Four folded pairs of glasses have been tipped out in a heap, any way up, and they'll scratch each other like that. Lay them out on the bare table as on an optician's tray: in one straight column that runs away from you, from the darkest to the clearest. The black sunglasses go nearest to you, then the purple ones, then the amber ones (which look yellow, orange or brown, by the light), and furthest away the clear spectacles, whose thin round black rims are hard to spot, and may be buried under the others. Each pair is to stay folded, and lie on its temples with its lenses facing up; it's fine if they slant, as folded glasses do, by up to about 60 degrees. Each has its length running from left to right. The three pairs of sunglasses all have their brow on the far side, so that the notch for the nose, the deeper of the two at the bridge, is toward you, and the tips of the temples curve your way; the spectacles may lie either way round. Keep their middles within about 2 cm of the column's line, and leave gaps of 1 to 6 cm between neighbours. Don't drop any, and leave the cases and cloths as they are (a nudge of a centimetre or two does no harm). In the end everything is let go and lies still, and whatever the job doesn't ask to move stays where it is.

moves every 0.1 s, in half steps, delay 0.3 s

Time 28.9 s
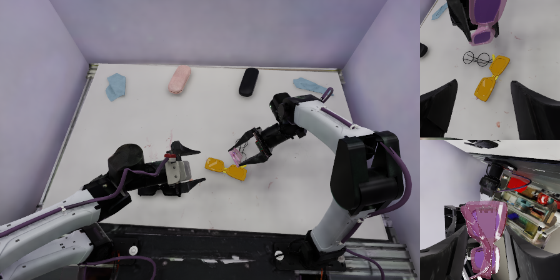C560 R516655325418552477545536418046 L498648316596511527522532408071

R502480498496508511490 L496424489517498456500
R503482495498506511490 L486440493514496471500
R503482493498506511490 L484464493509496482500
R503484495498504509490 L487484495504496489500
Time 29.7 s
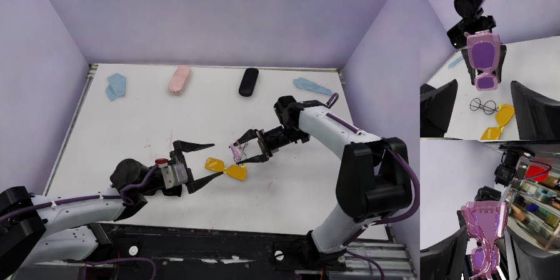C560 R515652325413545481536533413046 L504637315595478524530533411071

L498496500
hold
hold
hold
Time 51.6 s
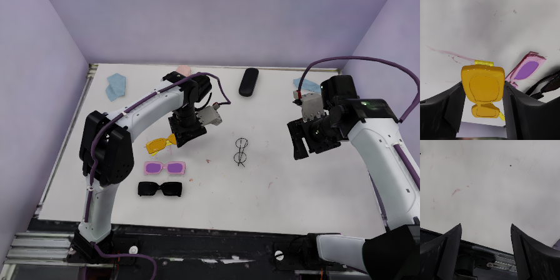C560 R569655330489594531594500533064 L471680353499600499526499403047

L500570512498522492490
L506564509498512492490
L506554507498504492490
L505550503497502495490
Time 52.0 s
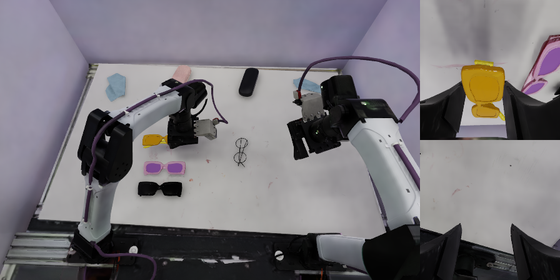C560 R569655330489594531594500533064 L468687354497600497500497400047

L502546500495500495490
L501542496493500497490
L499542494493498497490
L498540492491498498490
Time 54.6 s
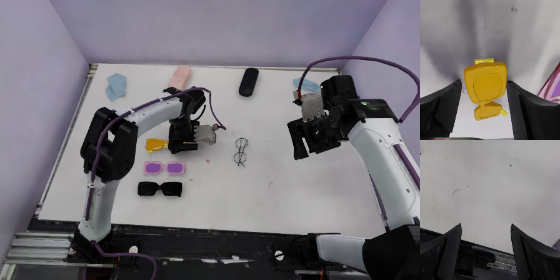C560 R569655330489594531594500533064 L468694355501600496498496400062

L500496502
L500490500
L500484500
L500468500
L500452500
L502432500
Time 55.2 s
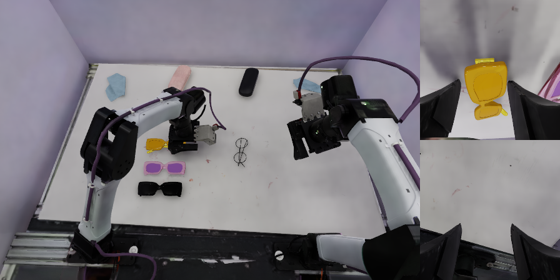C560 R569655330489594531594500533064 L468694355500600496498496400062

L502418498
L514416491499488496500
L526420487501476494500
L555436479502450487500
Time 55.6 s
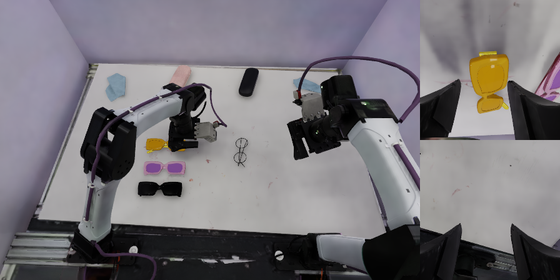C560 R569655330489594531594500533064 L469689356501600497498497400062

L582450473500430482500
L616466466501408473500
L634482466499394467500
L642500467497382466500
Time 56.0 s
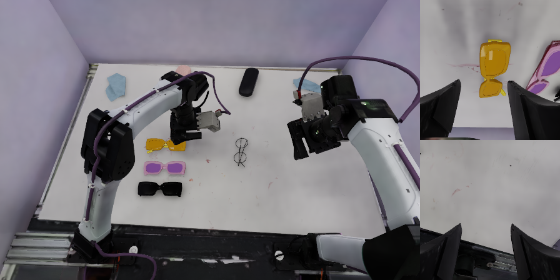C560 R569655330489594531594500533064 L474679357504600502512501401062

L650510475499378464500
L658510486502374461500
L660506492506372460500
L649500500509380463500
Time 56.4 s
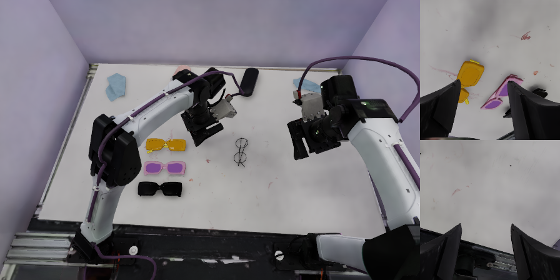C560 R569655330489594531594500533064 L492675352514599508556499417062

L634500507509388465500
L603502514508410472500
L575504517506428478500
L545506521505452487500
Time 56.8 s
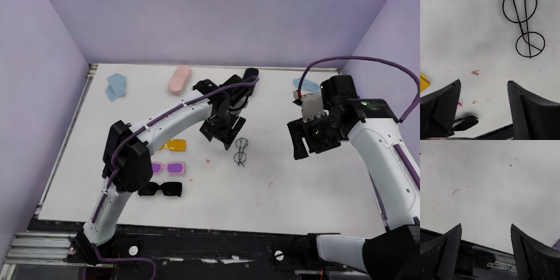C560 R569655330489594531594500533064 L513674348520596520589490455062

L529504521506468491500
L516508517505482495500
L513508516505488495500
L511508516505492497500
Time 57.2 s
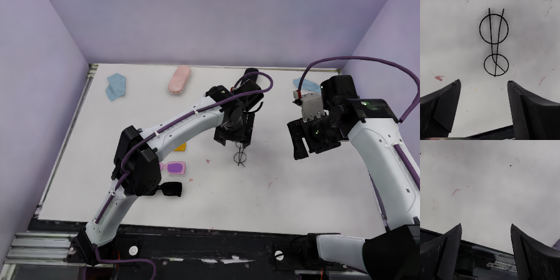C560 R569655330489594531594500533064 L521674348521594526597485480062

L511508514505494497500
L511508512505496497500
L508508509
L503508505
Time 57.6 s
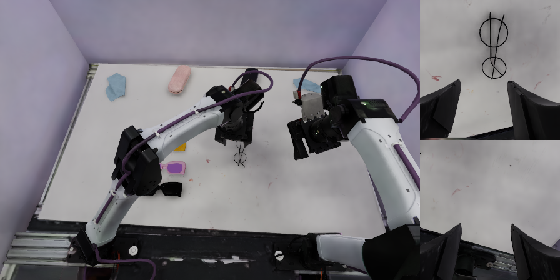C560 R569655330489594531594500533064 L522674349520594528597484483062

L498510500
L495510497
L495510495
L495506495
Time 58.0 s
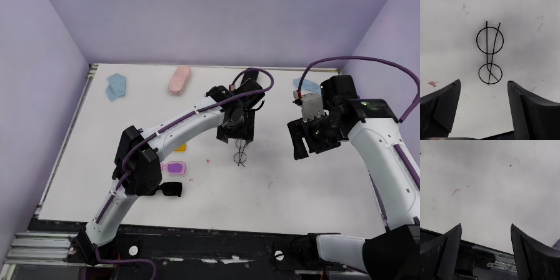C560 R569655330489594531594500533064 L523674351522592531597482484062

L495504495
L495502497
hold
hold
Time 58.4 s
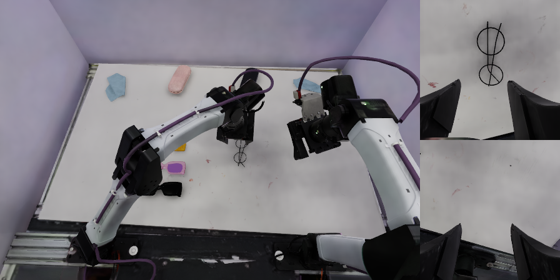C560 R569655330489594531594500533064 L523675351521593530597483484062

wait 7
L504504489498500502507
L506512478496500503507
L512528459495500507506
L519544441492498510500
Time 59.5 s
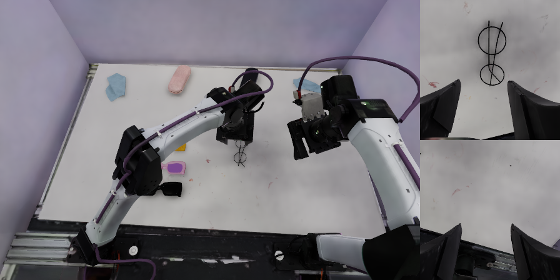C560 R569655330489594531594500533064 L523676351521593530597483484063

L520546449493498507500
L519542465497496505500
L510542490499494504500
L508542509500494502500
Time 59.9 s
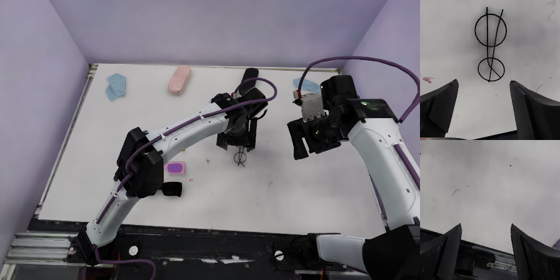C560 R569655330489594531594500533064 L525680343518595527598486483069

L510544518502494500500
L512546520502494498500
L513546522504494497500
L511544522504494497500
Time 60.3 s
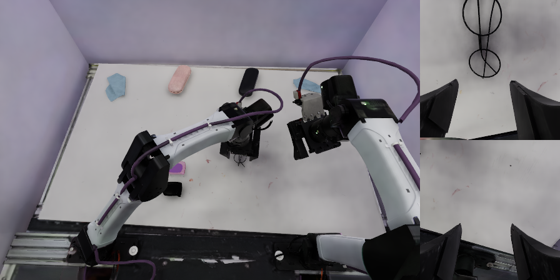C560 R569655330489594531594500533064 L526685340516596525598488483069

L508536521504494497500
L506526521504494497500
L504516520504494497500
L504512518504494497500
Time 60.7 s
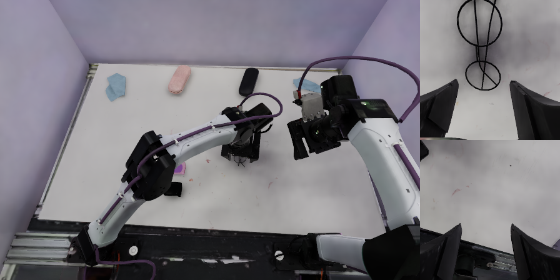C560 R569655330489594531594500533064 L527690341516596525598488483069

L501510516502494498500
L499510516502494500500
L499510515
L499510515
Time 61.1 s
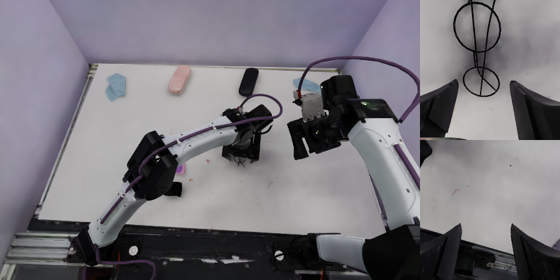C560 R569655330489594531594500533064 L528691342516595525598488482069

L501506514
L503500514
L502496512
L504496511
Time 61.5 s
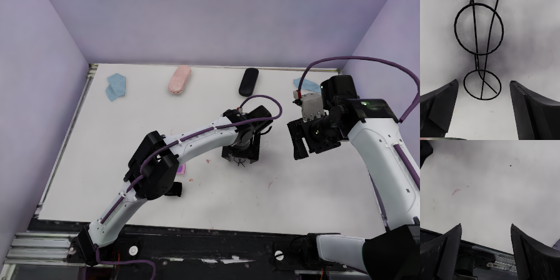C560 R569655330489594531594500533064 L527693342515596525598489484069

L504496507
L505496503
L504496499
L504496497
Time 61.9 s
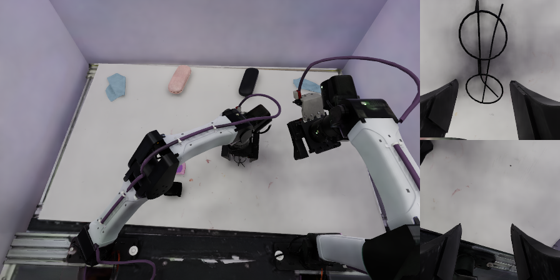C560 R569655330489594531594500533064 L527693344515595526598488485069

L504496497
L501498496
L501496496
L501498496
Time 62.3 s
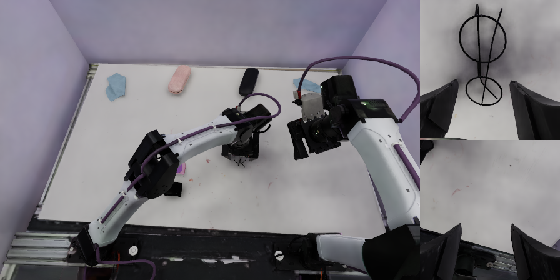C560 R569655330489594531594500533064 L527693344516595527598488485069

L501498496
L501498496
L501498496
L501498496
L501498496500502500460
L501498496500502500460
L500498498500502500460
L500498498500500500460
L500498498500500500460
L500498498500500500460
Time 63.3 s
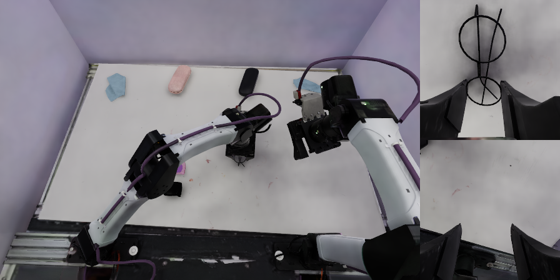C560 R569655330489594531594500533064 L527693344516595527598488485043

L498490498
L498480498
L499450496
L499420496
L500408498
L495418495
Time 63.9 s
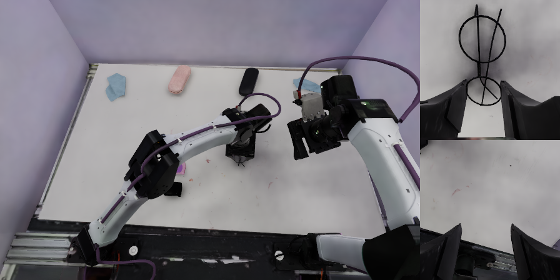C560 R569655330489594531594500533064 L527692344515595526598488485043

L485456487495500505490
L481484486493500507490
L483500487493500507490
L488502490495500505490
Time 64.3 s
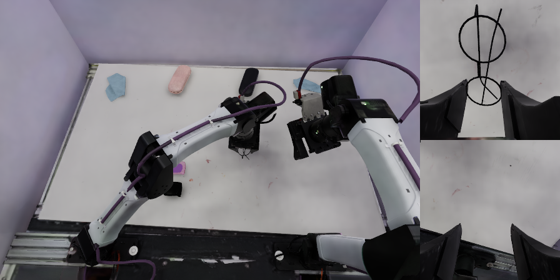C560 R569655330489594531594500533064 L529679345519594529598485485043

L494500491
L496500493
L497500495
hold
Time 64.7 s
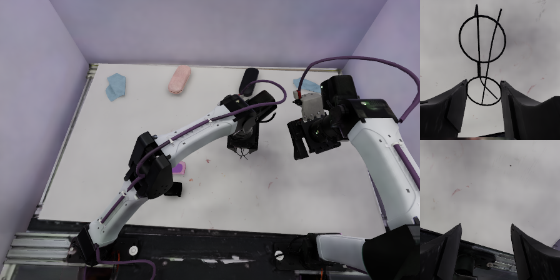C560 R569655330489594531594500533064 L528679344516595527598487485043

hold
hold
hold
hold
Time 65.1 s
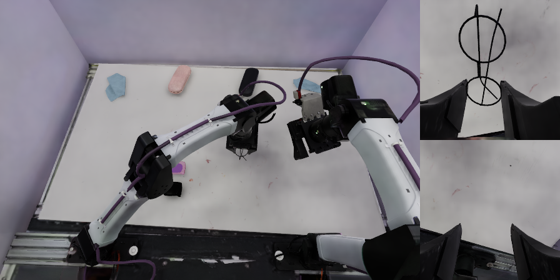C560 R569655330489594531594500533064 L527679344515595527598488486043

hold
R510500500
R518500500
R529500500
R539500500
R539500500
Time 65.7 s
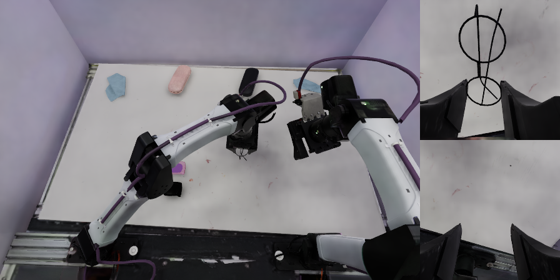C560 R569655330489594531594500534064 L527679344516595527598488485043

R535498499
R520500498499496504500
R510498498499496504500
R502498498499496504500
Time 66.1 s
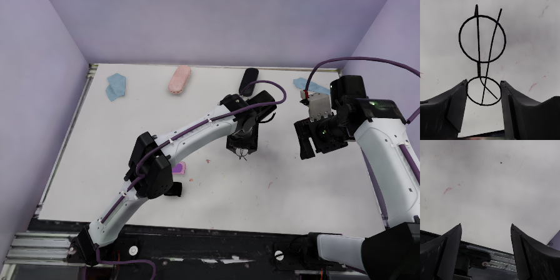C560 R575655330491594532595499532064 L527679344516595526598488485043

R498498498499496504500
hold
hold
hold
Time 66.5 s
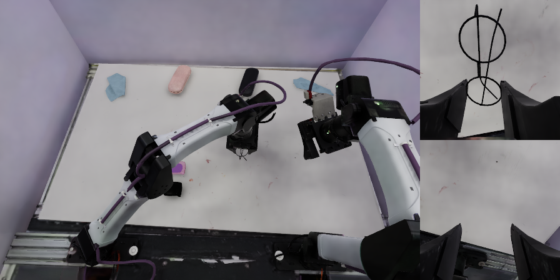C560 R576655330490594532594499533064 L527679344516595526598488485043

hold
L489500506500506500490
L476502511502514502490
L446502523505532503490
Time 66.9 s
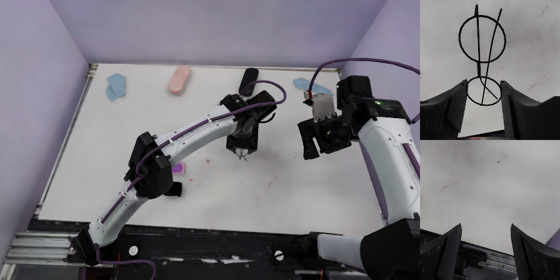C560 R576655330488594531594500534064 L527679344516595526598488485043

L413500536507548505490
L380476561514566499490
L370452582521580492490
L365448587522592489490
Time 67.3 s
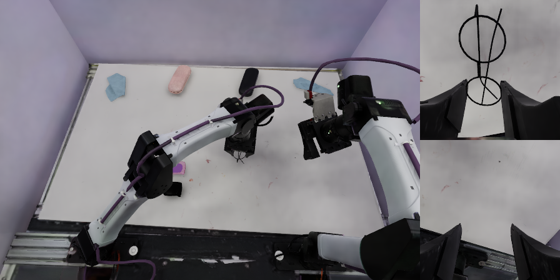C560 R576655330488594531594501534064 L521686343512597521597493477043

L366458585523602491490
L366474574522606496490
L364486565520610500490
L361486559520610500490
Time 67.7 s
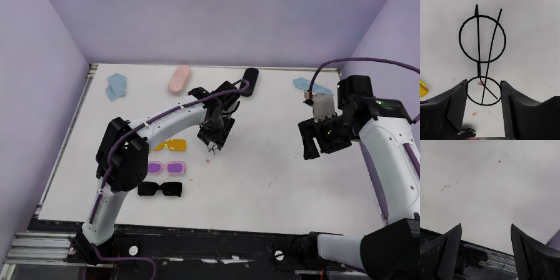C560 R576655330488594531594501534064 L499682355521596520585492447043

L361480561520612498490
L364480554518610498490
L365482548516606499490
L391496535514594499490
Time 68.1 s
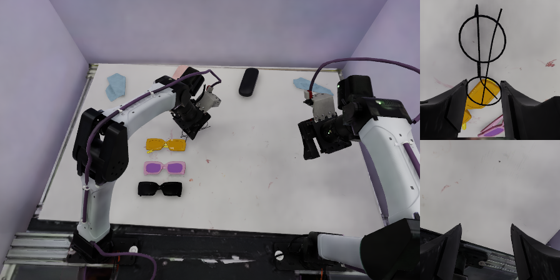C560 R576655330488594531594501534064 L477684366527595514554497416043

L418512527510582498490
L455538509504562499490
L481556496498544498490
L496554491497528496490
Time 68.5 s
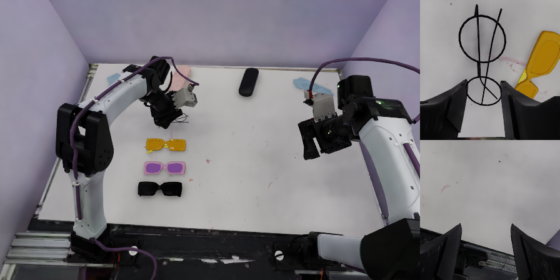C560 R576655330488594531594501534064 L456682375531594511518505402043

L500548488497518495490
L500540488495512495490
L500534490495508495490
L500526488495506495490
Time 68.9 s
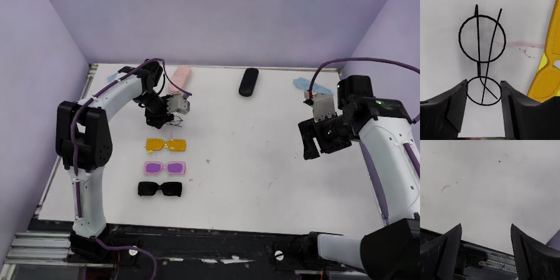C560 R576655330488594531594501534064 L454688376531595506502506400043

L499522486495506495490
L499518484495504495490
L499518484495504495490
L499516484495504495490
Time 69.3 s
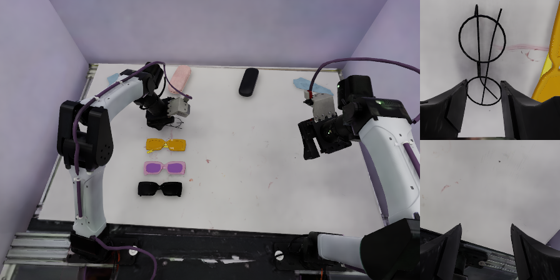C560 R576655330488594531594501534064 L454690377531595506501506400043

L499514484493504495490
L497510486495504495490
L496504493
L497504495
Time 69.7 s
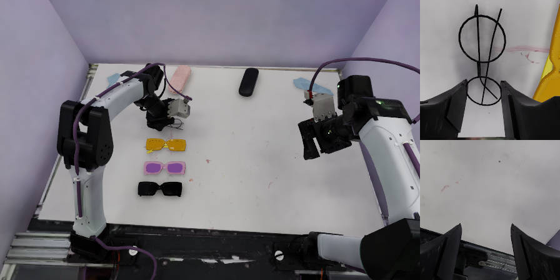C560 R576655330488594531594501534064 L454692375532595505500505400043

hold
hold
hold
hold
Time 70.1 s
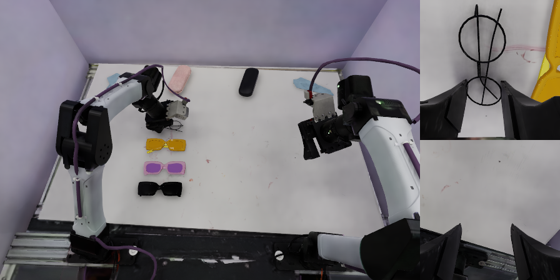C560 R576655330488594531594501534064 L453692375534594504499504400043

L502498500500500500521
L502498500500500500521
L502498500500500500520
hold
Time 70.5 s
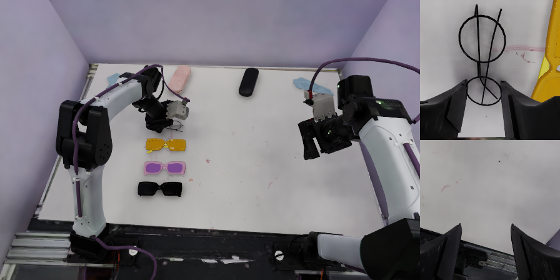C560 R576655330488594531594501534064 L453692375534594504499504400043

hold
hold
hold
L500492500
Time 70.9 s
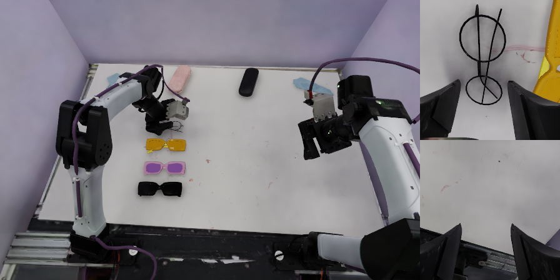C560 R576655330488594531594501534064 L453692375534594504499504400063

L500484500
L498468500
L496450499
L494426499
L492406500
L498394478
L501386457500500500500
L514382420498500500500
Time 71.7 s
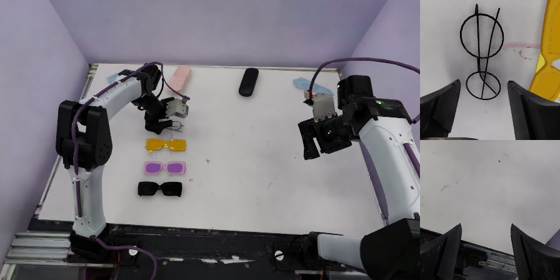C560 R576655330488594531594501534064 L453688375534594502499503400063

L528382390496498499500
L537398372492498500500
L540416365488496500500
L529440394488494502500
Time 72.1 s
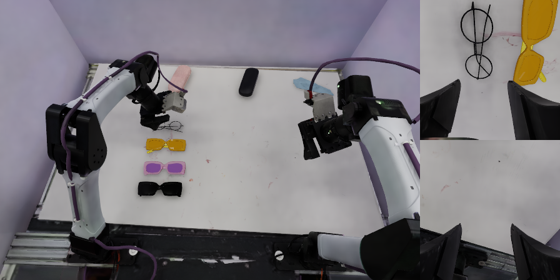C560 R576655330488594531594501534064 L454674369534594504498505400063

L516462419488492502500
L504480448490492502500
L497490468491492504500
L496492478495494503500
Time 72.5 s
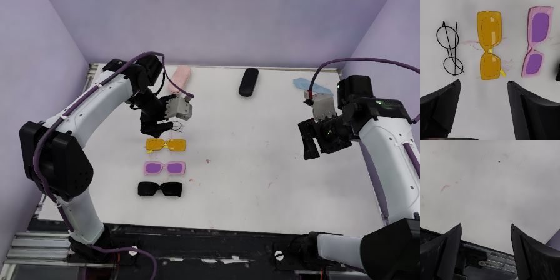C560 R576655330488594531594501534064 L461662353535594501496503400063

L497490484496496503500
L497490486
L497490486
L498490488
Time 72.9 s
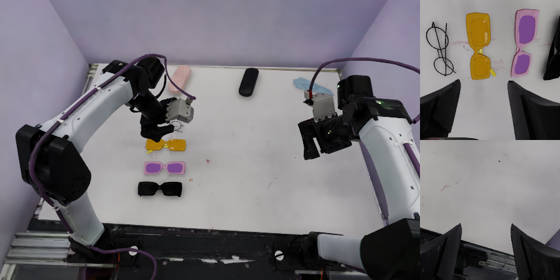C560 R576655330488594531594501534064 L460662351534594499498500400063

L498490492
L497494496
L498498498
hold
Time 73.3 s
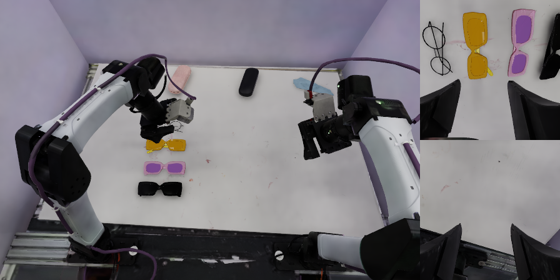C560 R576655330488594531594501534064 L460662349534594498499498400063

hold
hold
L498502502
hold
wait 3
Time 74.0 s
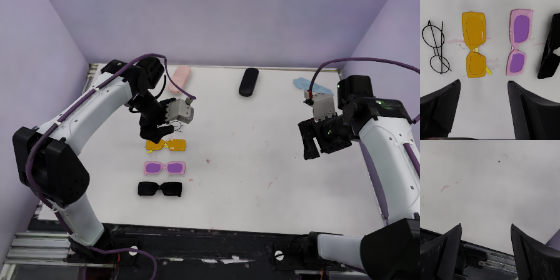C560 R576655330488594531594501534064 L460661349533594498499499400063

hold
hold
hold
hold
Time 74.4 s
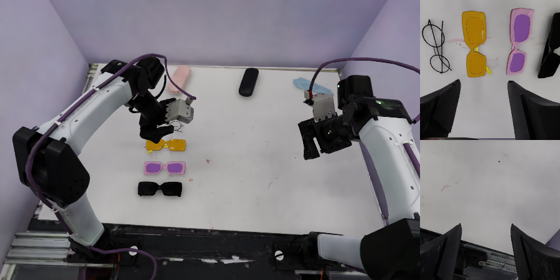C560 R576655330488594531594501534064 L460661349533594499499499400063

hold
hold
hold
hold
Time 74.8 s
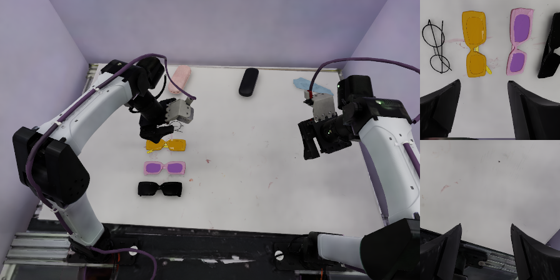C560 R576655330488594531594501534064 L460661349533594499499499400063

done
